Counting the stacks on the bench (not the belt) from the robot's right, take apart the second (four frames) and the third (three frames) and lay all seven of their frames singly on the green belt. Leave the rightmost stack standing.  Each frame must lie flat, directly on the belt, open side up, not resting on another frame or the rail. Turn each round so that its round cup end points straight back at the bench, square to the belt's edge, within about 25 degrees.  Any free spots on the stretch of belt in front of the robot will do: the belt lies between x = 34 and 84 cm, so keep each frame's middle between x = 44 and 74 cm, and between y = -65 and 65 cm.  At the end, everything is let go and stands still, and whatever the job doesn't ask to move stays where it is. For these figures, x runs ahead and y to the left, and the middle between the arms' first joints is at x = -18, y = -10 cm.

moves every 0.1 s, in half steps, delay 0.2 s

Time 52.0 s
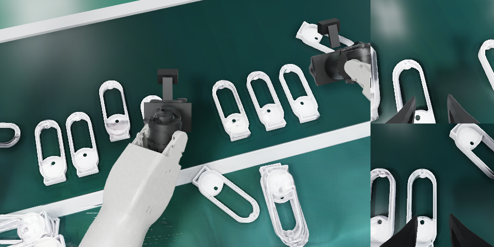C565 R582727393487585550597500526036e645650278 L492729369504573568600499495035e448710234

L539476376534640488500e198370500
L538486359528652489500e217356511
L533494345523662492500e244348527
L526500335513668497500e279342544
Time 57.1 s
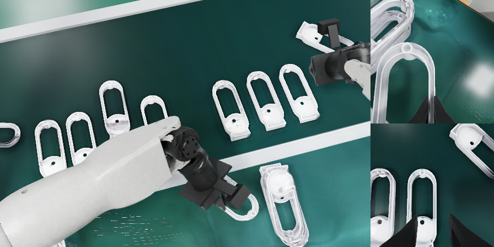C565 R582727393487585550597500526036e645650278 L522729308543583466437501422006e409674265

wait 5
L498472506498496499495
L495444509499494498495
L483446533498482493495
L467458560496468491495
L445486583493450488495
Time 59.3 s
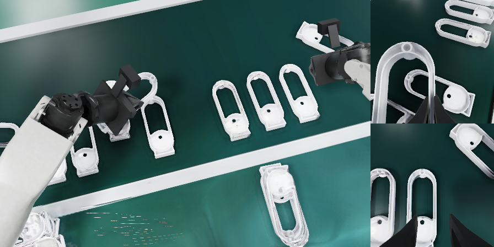C565 R582727393487585550597500526036e645650278 L473719367555567549565502424006e402689241

L399518591489434503495
L399538591485434502495
L401550591483434502495
L399572591482434499495
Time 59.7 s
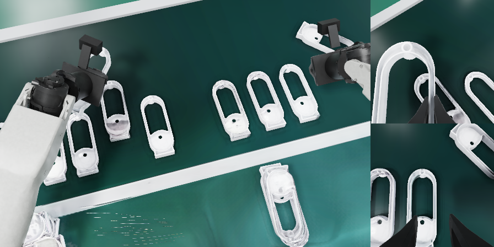C565 R582727393487585550597500526036e645650278 L449721386524572565593502464006e414694245

L392582595480430499495
L402590586480438497495e586432618
L420594576483446495495e570406624
L448588554488462497495e551414603
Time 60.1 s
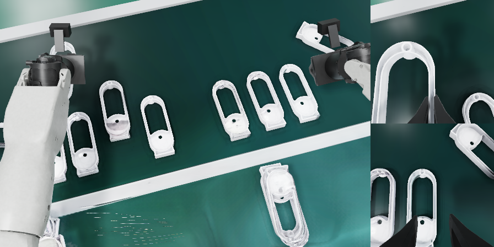C565 R582727393487585550597500526036e645650278 L428734401497579561600501504006e431692259

L459582537492474500495e542422584
L480562520494486498495e530444558
L495540509498494499495e519462536
L502516507
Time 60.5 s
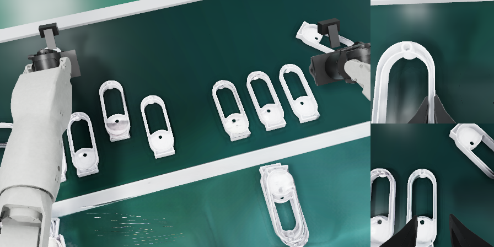C565 R582727393487585550597500526036e645650278 L419749408486583554597501524006e439682273

L503508505
L504500507500500500517
L503496505500500500517
L503494505500500500514
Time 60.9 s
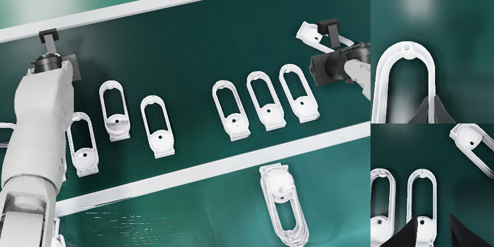C565 R582727393487585550597500526036e645650278 L418754409485583553597501526007e441678276

L503498503
L503498503
L503496503
hold
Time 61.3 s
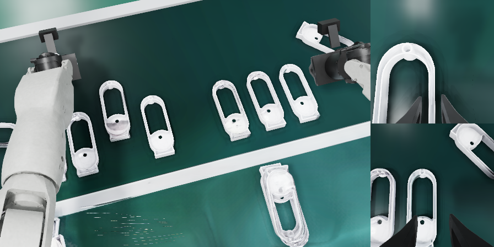C565 R582727393487585550597500526036e645650278 L418753409485583553597501526021e441677277

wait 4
L502488501
L500478500
L501442498506500502500
L499416489512500503500
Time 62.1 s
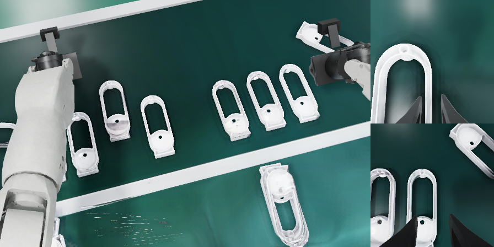C565 R582727393487585550597500526036e645650278 L419752409486583553597501525021e441678276

L496406478519500505515
L496410468523500506515
L498444468517500505508
L500472475512500503500
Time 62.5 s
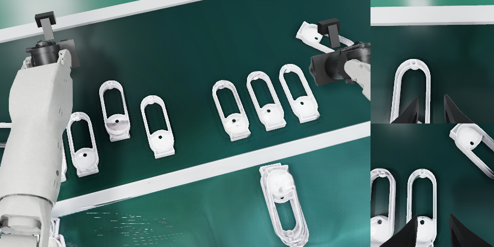C565 R582727393487585550597500526036e645650278 L420734409484577562597501525031e438686268

L495496486
L495498495e486502492
L495500497e484498498
L488498499
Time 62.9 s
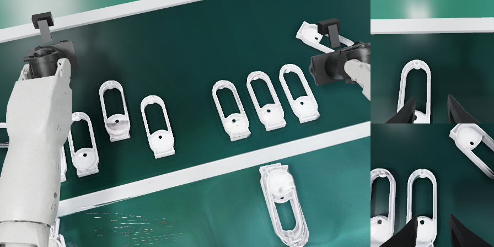C565 R582727393487585550597500526036e645650278 L422728405483572567597500525035e436693261

L490498499
L494496500
hold
hold
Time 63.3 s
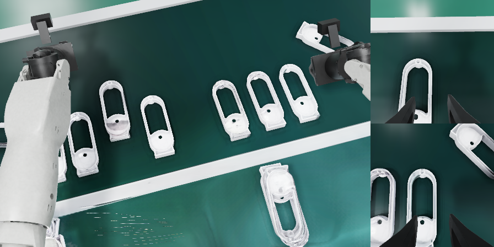C565 R582727393487585550597500526036e645650278 L421729405483573567597500525035e434692260

hold
hold
hold
hold
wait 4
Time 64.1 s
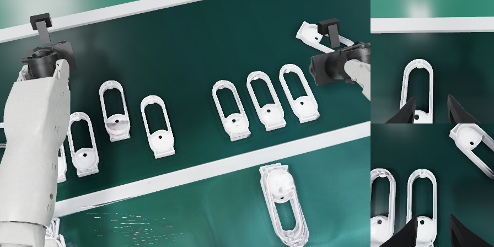C565 R582727393487585550597500526036e645650278 L420729405482572567597501525035e434692260

hold
hold
hold
hold
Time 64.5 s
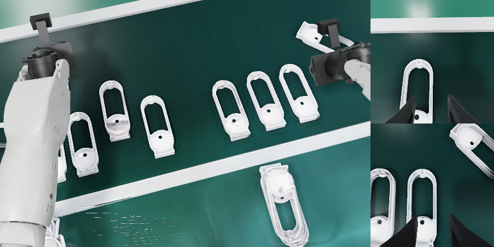C565 R582727393487585550597500526036e645650278 L420729405482572567597501525035e434692260

done
